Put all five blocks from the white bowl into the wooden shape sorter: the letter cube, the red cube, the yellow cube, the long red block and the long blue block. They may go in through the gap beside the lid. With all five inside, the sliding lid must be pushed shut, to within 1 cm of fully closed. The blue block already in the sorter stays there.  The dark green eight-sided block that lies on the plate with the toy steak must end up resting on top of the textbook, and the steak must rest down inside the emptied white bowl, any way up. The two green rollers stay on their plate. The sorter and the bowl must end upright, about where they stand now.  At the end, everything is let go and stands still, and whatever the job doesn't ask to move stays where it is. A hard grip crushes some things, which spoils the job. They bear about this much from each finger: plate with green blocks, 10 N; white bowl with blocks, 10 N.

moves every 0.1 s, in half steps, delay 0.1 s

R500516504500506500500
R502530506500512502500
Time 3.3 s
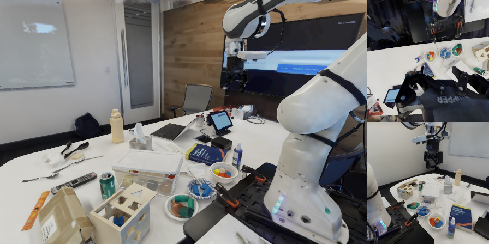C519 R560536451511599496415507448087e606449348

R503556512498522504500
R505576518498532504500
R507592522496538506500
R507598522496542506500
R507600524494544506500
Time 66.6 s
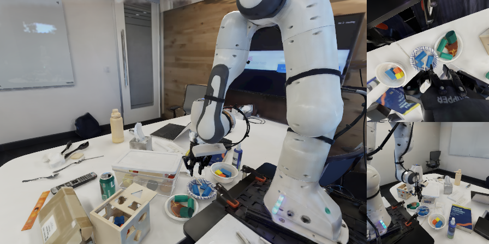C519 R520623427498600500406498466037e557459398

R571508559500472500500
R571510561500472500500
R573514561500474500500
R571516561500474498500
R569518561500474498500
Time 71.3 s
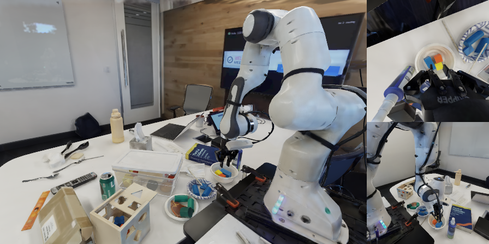C519 R563635463499600500404499471037e578469424

R506502504490560502535
R506502504490560502535
R506504504490560502531
R506504504488558503521
R506504504488558505512
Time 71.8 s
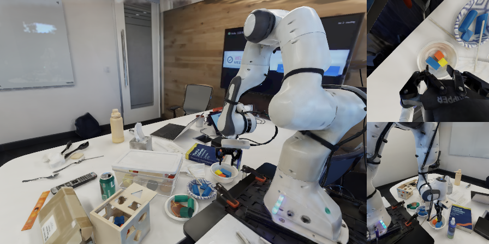C519 R565635466498600499400498507065e579469424

R504504504488558505500
R504506504488560505500
R504506504488560503500
R502508504488558503500
R500508502488558503500
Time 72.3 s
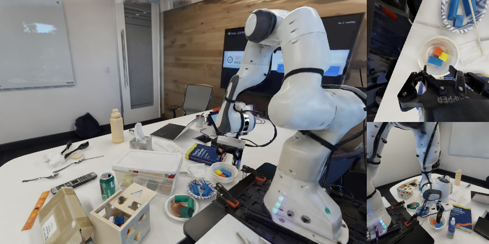C519 R567635468497600497409498542072e580469424

R500508500488552505500
R498510500488546505500
R496510496490532504500
R494510494490520504500
R494510490492510504500
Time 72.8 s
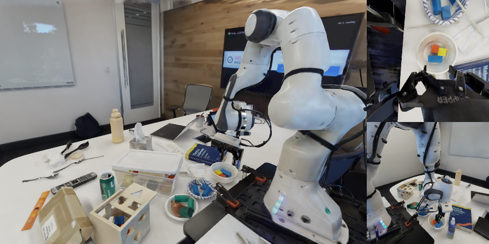C519 R569634470495600496424499565072e580470424

R492510490492506504500
R492510490492506504500
R492510490492504504500
R494508492494502504500
R496506496
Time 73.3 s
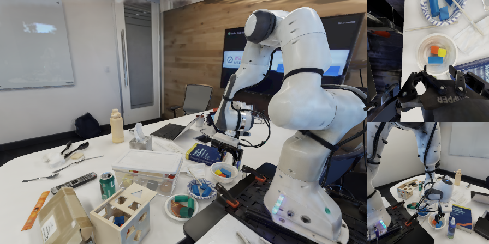C519 R568635469494600494427500568072e580470425

R500504498
hold
hold
hold
hold
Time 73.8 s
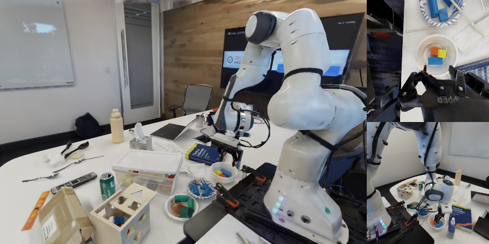C519 R568636469493600493427500568072e581471426

hold
hold
R498514498
R498528496
R496546494
R496554496502498498500
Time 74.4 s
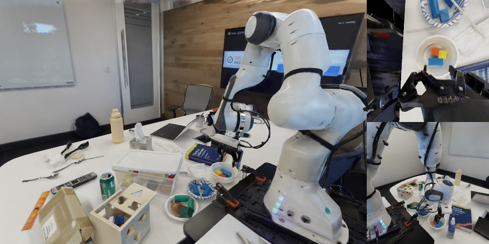C519 R567637468493599492426500568072e581472426

R496550502
R498546506
R498540508
R498532508
R496528508
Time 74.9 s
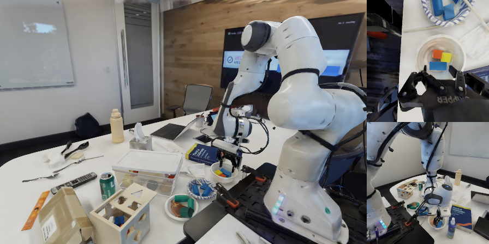C519 R567645467494599491426501567072e580478431

R496526508
R498520508
R498520508
R500520508
R500516508
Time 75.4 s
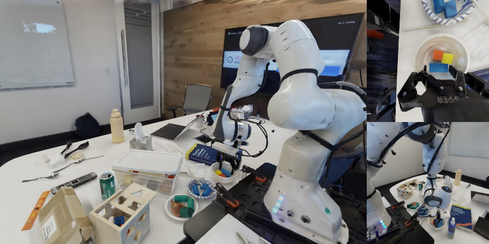C519 R567648467494599491426501567072e580481433

R500512508
R500508508
R500506508
R500504504
hold
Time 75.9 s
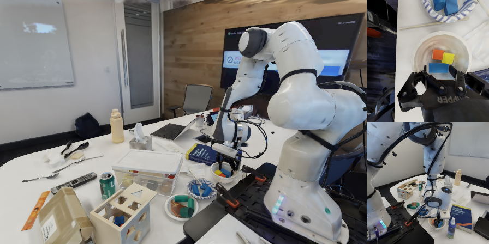C519 R567650467494600492426501567072e580482435

hold
hold
hold
hold
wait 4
R502498500500500500460
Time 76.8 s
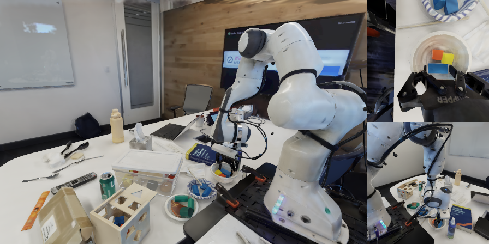C519 R566651468494600493426500567072e579483435

R502498500500500500460
R502498500500500500460
R502498500498500500460
R502498500498500500460
R502498500498500500460
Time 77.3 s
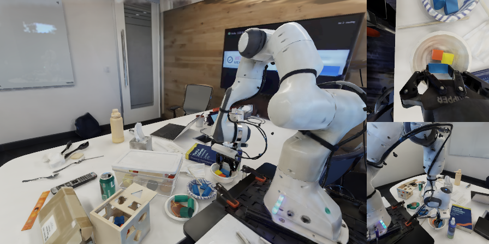C519 R566650468494600493426500567060e579483435

R504484500
R506468502
R508448504
R508432502
R508420498
R508416494
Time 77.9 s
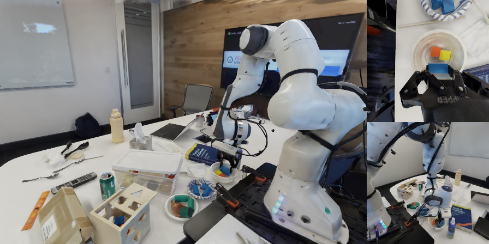C519 R567646470494600494426499567060e580479432

R508412490
R505408486
R489410470498496500490
R472410457500494500490
R451428440
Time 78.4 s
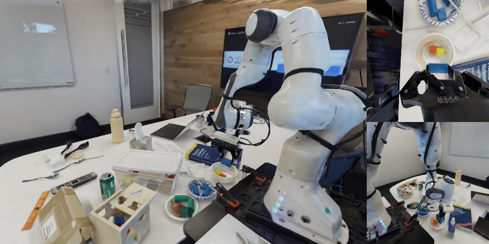C519 R567631471493600495425498566060e580468422

R437446427500496500490
R426460421
R422470419500500502490
R423472425
R425474429504500502490
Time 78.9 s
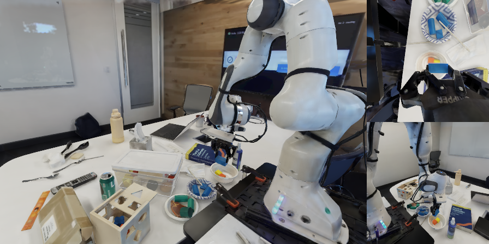C519 R554625458493600494422499563060e575461413

R425474431
R425474433504500502490
R423472433
R425472433504500502490
R425472433
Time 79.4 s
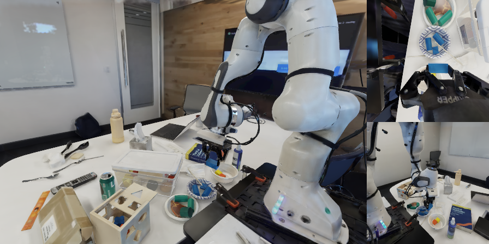C519 R539622447493600495421498561060e570458406

R425472433506500502490
R425474433506500502490
R425474433
R425474433504502504490
R427474435504502504490
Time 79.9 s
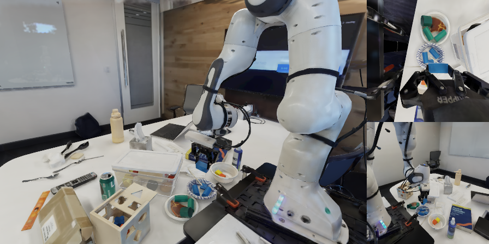C519 R525619435493600496419496558060e564456399

R427474437504500504490
R427476435
R427476435504500502490
R427476437
R427476441504500502490
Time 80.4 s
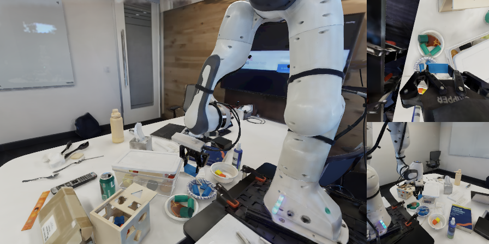C519 R511616422491600497418494557060e560455391

R425476443
R423478445504500502490
R422478447
R421480445502500500490
R421480443502498500490
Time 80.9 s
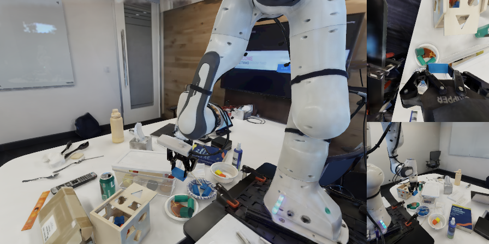C519 R498614412490599500417492555060e556454384

R421480443
R423482443502498498490
R421484443
R421486445
R421488445502500496490
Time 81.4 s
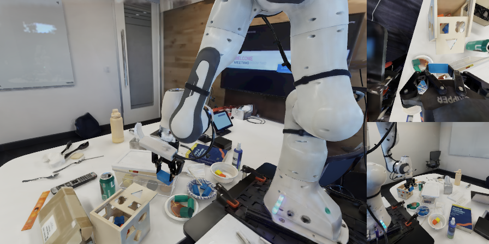C519 R484610400488599501416489553060e553454377

R421492445
R419494446502498496490
R419496446
R418496448504498496490
R418496448
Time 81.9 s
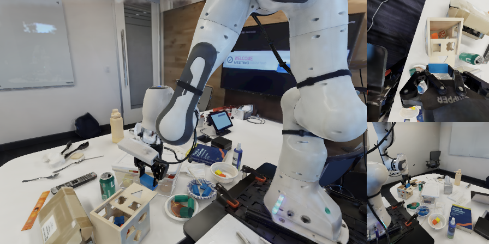C519 R470606388487599501414489550060e550456372

R418496448
R420496450504500496490
R438500467
R447502472
R453504478504500496490
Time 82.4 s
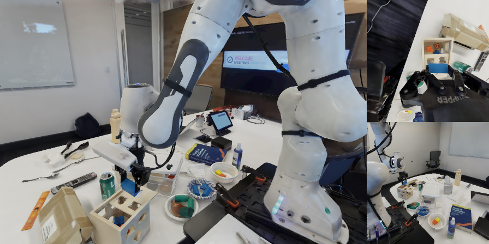C519 R457604378487599502413488549060e546458368

R457502480
R461502482
R469504487
R474504491
R478504493
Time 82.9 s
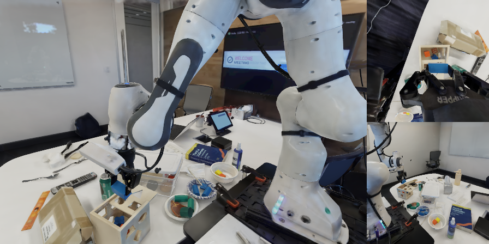C519 R451603373487599502413487548060e543460366

R478504493
R478504491
R478504491504500496490
R480504493
R484506495
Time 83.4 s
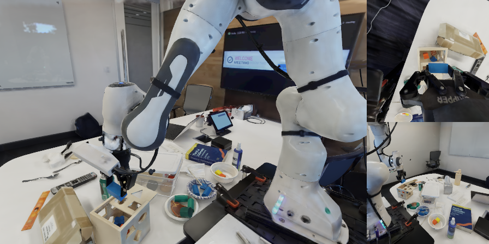C519 R448603371487599502413487547060e542460365

R488506499
R490506500504504496490
R492506502504504496490
R494506502
R494506502
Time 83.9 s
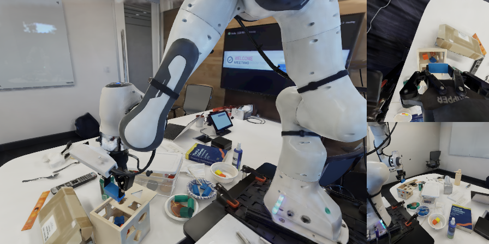C519 R447603370487599503413487547060e541461365

R494506502
R494504502
R494504502
R496502500
hold
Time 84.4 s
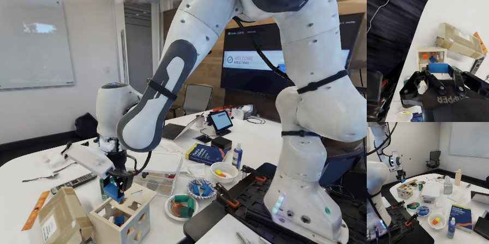C519 R446603371489599504413488548060e540462365

hold
hold
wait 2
R504510496496498494490
R506520490491498486490
R505530486487498483490
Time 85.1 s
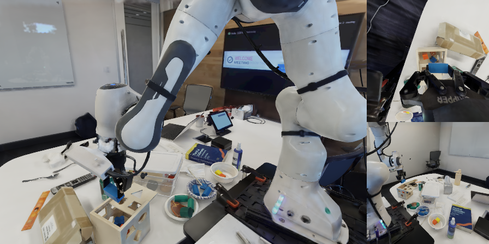C519 R447604371491599505413490548060e540462365

R501538480481498479490
R497542480479498479490
R495546480479496479490
R489554480483496487490
R485562479486496493490
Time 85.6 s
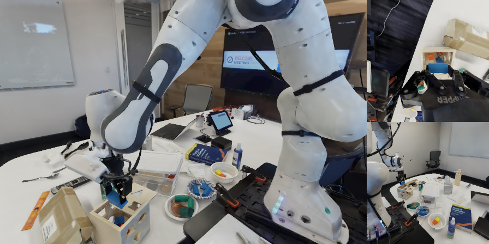C519 R449610369504600498413504549060e535467366

R487570479490498496490
R489574480494498496490
R489556484494498500490
R490550490500498500490
R492544494504498500490
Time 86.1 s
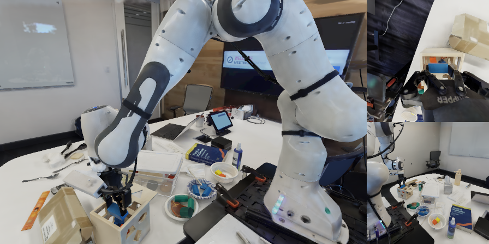C519 R449621368510600497413510548060e528474366

R492540496506498500490
R492534500508500500490
R494530504510500498490
R496524506512500497490
R500522506512500495490
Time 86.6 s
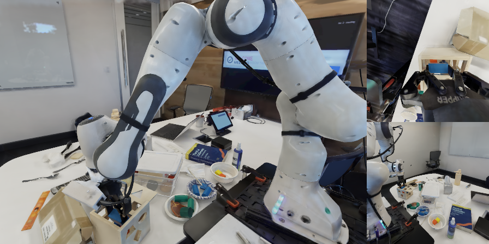C519 R450627367512599502413510548060e525478364

R502522506512500495490
R504520506512500493490
R502516506508500496490
R502514504506500496490
R500510504
